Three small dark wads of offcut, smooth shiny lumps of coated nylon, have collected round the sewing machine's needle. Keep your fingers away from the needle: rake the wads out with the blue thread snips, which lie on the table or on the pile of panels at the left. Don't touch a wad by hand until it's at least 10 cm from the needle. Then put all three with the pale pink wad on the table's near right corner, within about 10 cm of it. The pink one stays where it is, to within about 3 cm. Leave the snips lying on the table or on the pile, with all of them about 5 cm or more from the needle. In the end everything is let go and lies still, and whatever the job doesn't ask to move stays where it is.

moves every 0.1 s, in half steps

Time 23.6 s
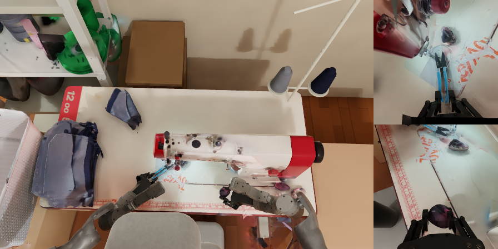C567 R533777301432566531540499592030e601707209 L466786318541560569554545429014e379727224

R645510476498538496490 L546508484497458494490
R645510476498552498490 L544504498499466494490
R646508483500562502490 L540508503498472496490
R644506480502570504490 L529504511498480498490
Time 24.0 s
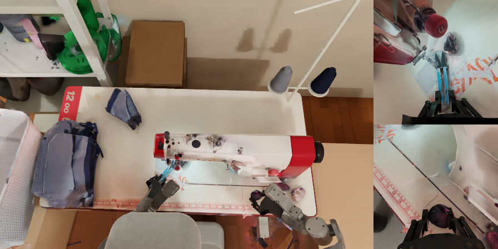C567 R561778299448565555571499570030e594700191 L474787318525560576570543443014e396738218

R644504484506574505490 L527502512498488498490
R620508486504564504490 L519500518500490498490
R597510490504554504490e435524460 L519500518500490498490
R556526499502532502490e459532486 L511498511
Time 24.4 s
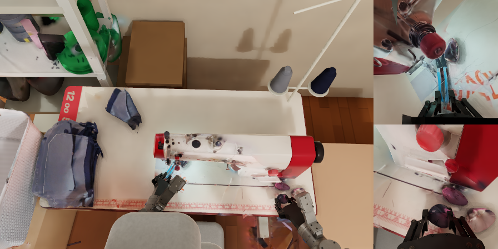C567 R584780297473562574594499535030e581703180 L478787321521560577575541448014e404742218

R527542508502516502490 L506498505
R507544511502506502490
R501542508
R500524504 L500498502
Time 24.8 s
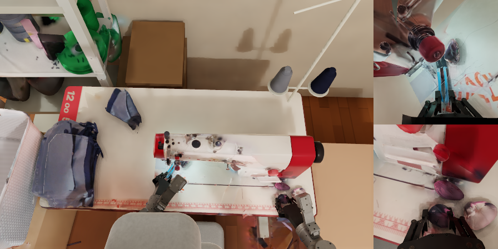C567 R586788299476561575595500530030e579709182 L478787321520560577575541448014e405742218

R500506502
hold
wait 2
R500500500500500498516 L508498501
R500500500500500498516 L514496499500502500490
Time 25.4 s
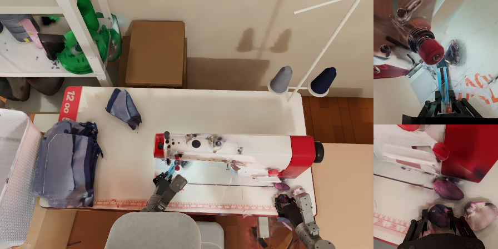C567 R586788299477561575595500530037e579709182 L479787321520560577575541448014e406743219

R498500500500500500513 L520498500500510500490
L522500502500514500490
R500482496 L518500506500516500490
R501464492 L519500508500518500490
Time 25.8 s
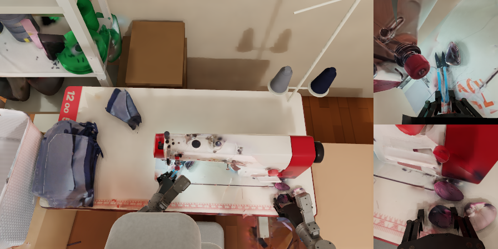C567 R586786299477561575595500530044e579708181 L483787322528560575569541441014e403742223

R495452492498494500500 L517500508502524502490
R485452491498490500500 L515498507502528502490
R458468496498474496500 L512500505502530502490
R432488498496460496500 L512498505502532500490
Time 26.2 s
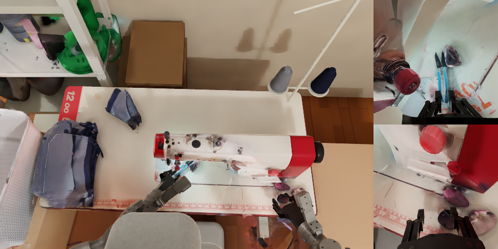C567 R580778298468563571591499542044e583703181 L487787322543560568556542428014e395740231

R414498501496452496500 L510498501500536500490
R407500502494450495500 L508500501502536500490
R405498506494448495500 L506500497502534502490
R405498506496446496500 L507502489500534502490
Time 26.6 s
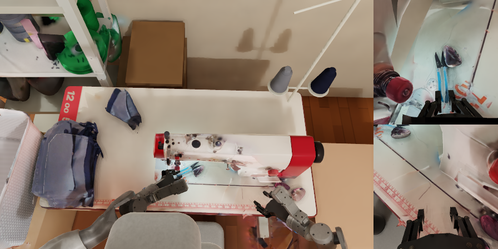C567 R561778298447567552570499571044e593701190 L490786321559560555535542416014e387735239

R405498506496450496500 L507500485500532500490
R407496510498454496500 L504500482500528500490
R406494514498458498500 L504502476500526502490
R408494516498462498500 L502502474500524502490
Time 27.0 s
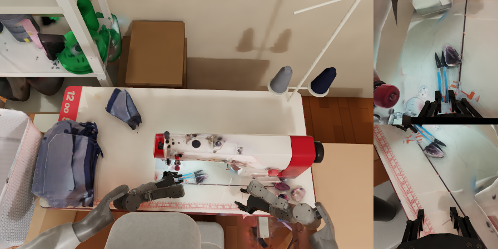C567 R542779299435569532545501590044e602702206 L492786316569560541517542411014e382730244

R410494520500466498520e513534577 L503500470500522500490
R409492526502472498520e498548572 L501502470502520500490
R409488532504478500512 L501502470500516500490
R409486532504480500500 L501502470500514502490
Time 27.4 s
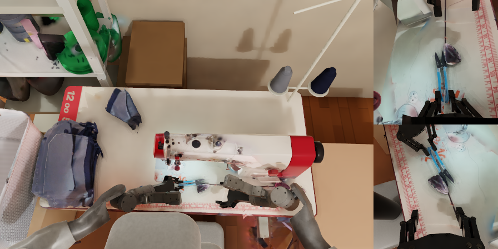C567 R524778302431570519527501596063e603710219 L492787310574560532505542410014e379727245

R427488528502484502500 L493494491500508500490
R446490523502488502500 L485486511
R475496514 L466476517
R492496505 L453468512
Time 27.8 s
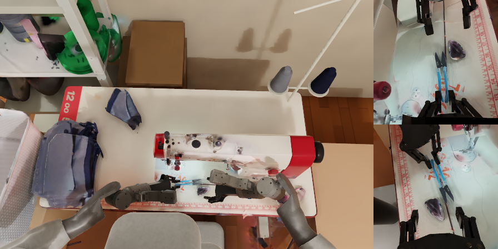C567 R515777306429569514520500598063e599717227 L488783312575559530503542409014e376724245

L455472506
L466478501
L482488496
L494496497
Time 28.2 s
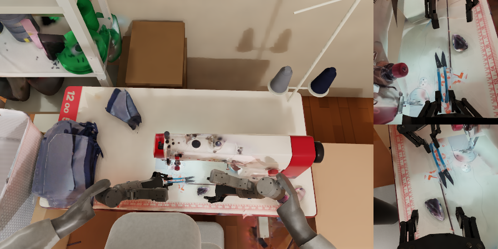C567 R515777306429569514520500598063e599717227 L482780313574560531503543410014e371719244

L500500496
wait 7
R492516499500494500500 L482500498494500499490
R482530498500486500500 L466502499490498501490
R470544497500482502500 L427504504480494502490
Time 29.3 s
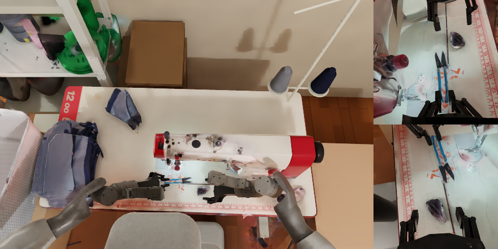C567 R513781305429570510513500599063e598719230 L478779311575561527504536407014e369715244

R468550499500480502500 L402506499470492499490
R474542500500488500500 L375508507468488501490
R484528503 L365508504464488501490
R490514501500500502460 L377510505468490501490
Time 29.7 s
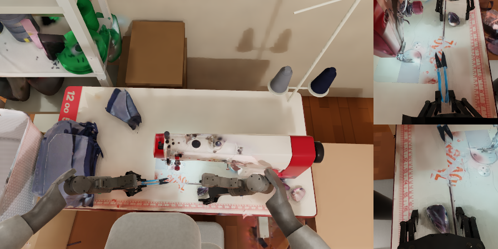C567 R509789305429570505506500600057e594724234 L455780310575565515511511401014e362703242

R494504501500500502460 L393512507474492502490
R496500502500500502460 L431522504484494503490
R496498500500500500469 L461534507492496503490
R496498498500500500478 L488534501
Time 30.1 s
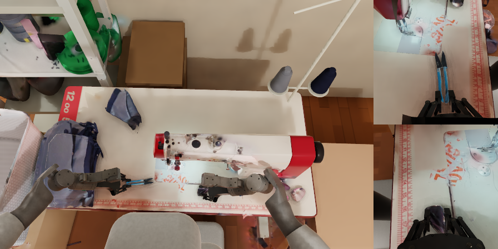C567 R509789305429570505506500600024e594724234 L442785311573567510514500401014e361700242

R496498498500500502478 L496532502
R498500500500500502478 L500518502
L500508502
hold
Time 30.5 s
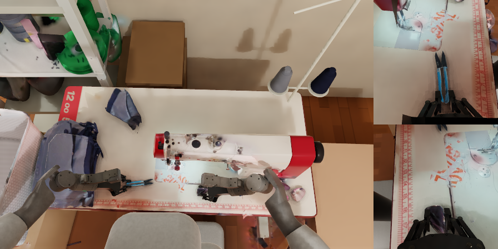C567 R508789305428569505506500600024e594724234 L442788311574567510514499401014e362702242

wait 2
R502482498 L502500502502500500522
R506464497 L502500500502500500522
R525452492500504498490 L500500500500500500518
R541452488500508498490
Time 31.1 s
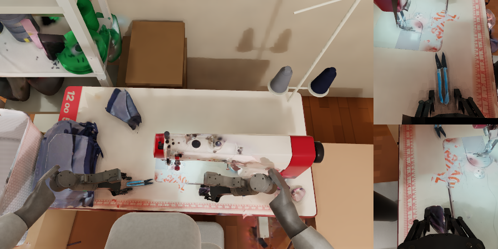C567 R511781304428569506509500600024e597719231 L442788311574567510514500401035e362701242

R574470482500514498490 L494484499500500500521
R600488477500520498490 L490466499500500500521
R625500471500524498490 L478440498500500500513
R635504466498524498490 L472422496
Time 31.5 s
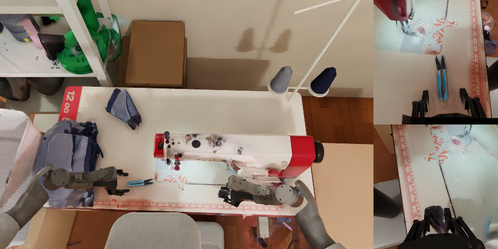C567 R531777301429568518524499597024e605705219 L440779311574566510514499401055e360695241

R642508464496522496490 L476432496
R641510466496520496490e501448438 L484450495
R641508470496516498490e487480441 L492476495
R641506474498514498490 L496494500
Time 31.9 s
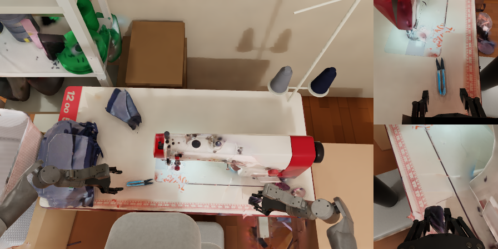C567 R559778295432569526535500594024e607694209 L437770310574567510514500401055e357685240

R642504482500514498490
R642504482498514500490
R642506488498512498490
R641508492500510498490
